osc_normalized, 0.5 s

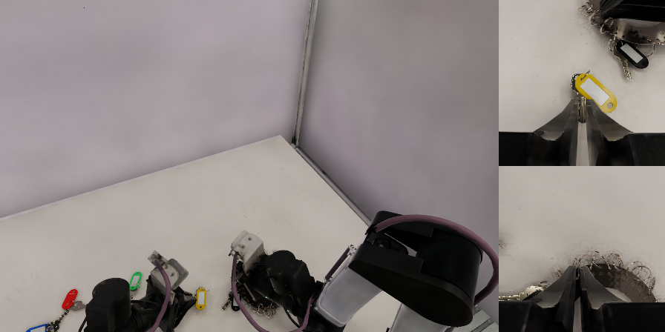R 332 -155 40, 88 33 -34, 40 -90 17, 6. L 319 -31 42, 33 -87 -36, -93 -36 2, 6. Camera -33 0 714, 67 -33 -66, -44 -90 0

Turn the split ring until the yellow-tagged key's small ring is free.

[0.001, 0.005, -0.014, -0.038, 0.060, 0.010, 0.51, 0.189, 0.253, -0.088, 0.026, -0.005, 0.364, 1.00]
